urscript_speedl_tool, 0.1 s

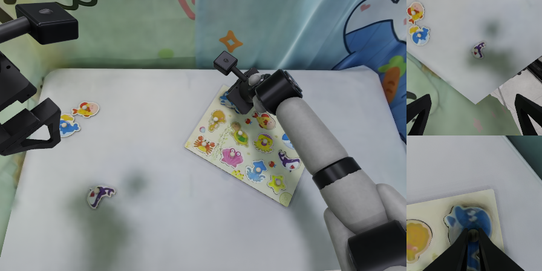R 117 576 352, -26 90 36, 64 -11 76, 11. L -203 291 137, 3 100 -1, 75 -3 -66, 89. Camera 607, 6 93 38, 100 -6 0

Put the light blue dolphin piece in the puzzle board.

speedl(in_tool([-0.002, -0.007, -0.001, 0.00, 0.00, 0.00]), a=5) # right
rq_move(255) # right
speedl(in_tool([0.000, 0.000, 0.000, 0.00, 0.00, 0.00]), a=5) # left
rq_move(2) # left
